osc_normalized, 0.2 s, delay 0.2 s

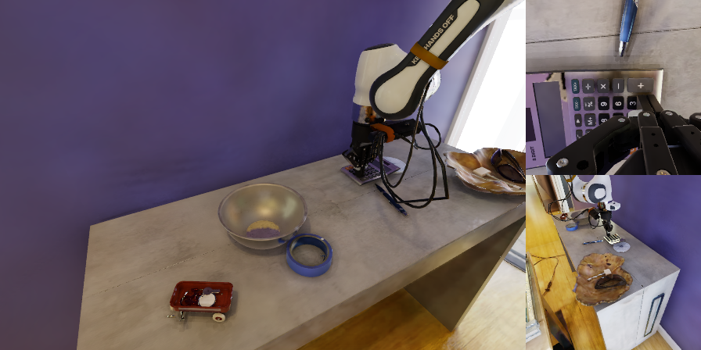R 577 169 27, -1 -5 -100, 14 99 -5, 3. Camera 143 754 443, 74 -42 -53, -51 -86 -3

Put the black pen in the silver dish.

[-0.161, 0.013, 0.098, 0.014, -0.011, -0.060, 0.22]
